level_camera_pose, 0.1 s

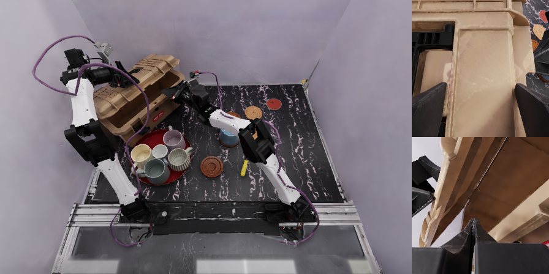R -202 618 618, -77 -11 63, 19 90 38, 0. L -339 564 636, 68 33 65, 73 -38 -57, 79. Camera 852, -2 86 51, 100 3 0
R449655404423489563519590538000 L415641409568533565573462443079

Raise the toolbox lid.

R443657407422494562521591535000 L417642408572531562569462439062
